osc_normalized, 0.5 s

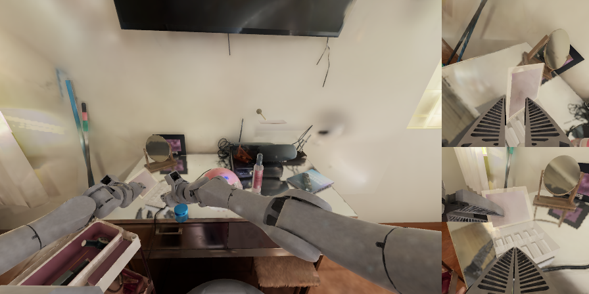R 407 295 44, 53 63 -56, 77 -64 0, 0. L 425 409 63, 81 10 -58, 49 -67 56, 39. Base. Camera -238 25 626, 89 0 -45, 0 -100 0

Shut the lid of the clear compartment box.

[0.000, -0.014, -0.009, -0.005, 0.001, -0.002, 1.00, -0.022, -0.094, 0.078, 0.392, 0.069, -0.403, 0.33, 0.000, 0.000, 0.000]
